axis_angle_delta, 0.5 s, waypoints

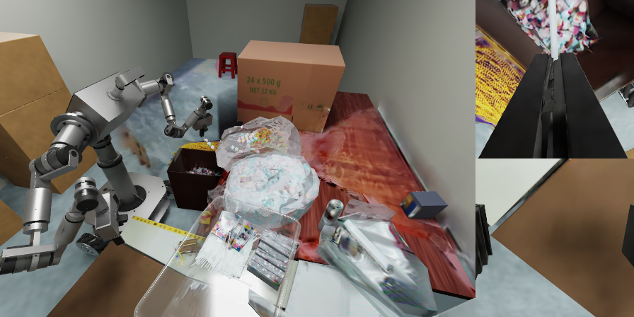R 259 -484 207, -5 5 -100, 62 -78 -7, 72. L 243 407 91, -18 3 -98, -51 -85 7, 0. Camera 814 -802 968, -18 74 -65, 97 24 1

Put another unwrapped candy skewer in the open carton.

right position: 0.0 0.0 0.0; rotation: -0.19 -0.96 -0.19 0.1
left position: 0.0 0.0 0.0; rotation: -0.07 1.00 0.04 0.2; gripper: 2.4
